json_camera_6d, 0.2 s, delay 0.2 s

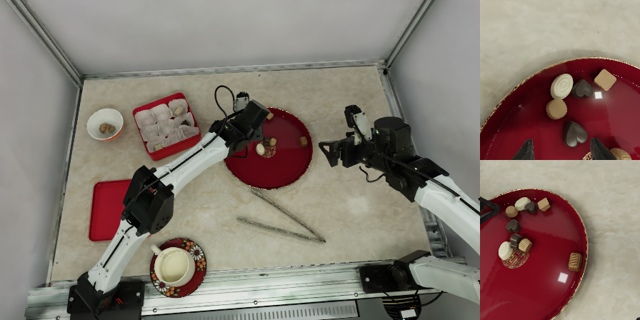R 263 -52 832, -44 -33 83, 89 -30 35, 90. L 27 -109 976, 16 -27 95, 98 -7 -18, 42. Camera 927, 0 -40 -92
{"right": {"position": [0.263, -0.052, 0.832], "rotation": [-0.137, -0.895, -0.425, 0.886, -0.303, 0.352], "gripper": 0.090}, "left": {"position": [0.027, -0.109, 0.976], "rotation": [-0.118, -0.960, -0.254, 0.981, -0.072, -0.182], "gripper": 0.042}}

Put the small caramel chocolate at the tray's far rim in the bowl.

{"right": {"position": [0.263, -0.052, 0.832], "rotation": [-0.137, -0.894, -0.426, 0.886, -0.303, 0.351], "gripper": 0.090}, "left": {"position": [0.025, -0.107, 0.979], "rotation": [-0.120, -0.960, -0.253, 0.981, -0.076, -0.176], "gripper": 0.041}}
